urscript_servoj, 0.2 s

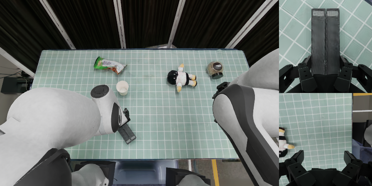R joints 0 -40 0 -154 0 113 45, 328 -251 303, -2 1 -100, -100 1 2, 85. L joints -21 3 1 -165 -34 159 106, 282 142 32, -17 -15 -97, -67 74 1, 57. Camera 142 31 859, 37 3 -93, 10 -100 1
servoj([0.0006, -0.6948, -0.0080, -2.6904, 0.0041, 1.9736, 0.7876]) # right
rq_move(0) # right
servoj([-0.3633, 0.0588, 0.0115, -2.8866, -0.5931, 2.7762, 1.8421]) # left
rq_move(85) # left

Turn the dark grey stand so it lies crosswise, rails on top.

servoj([-0.3961, 0.0603, -0.0165, -2.8296, -0.6802, 2.7598, 1.6319]) # left
rq_move(204) # left
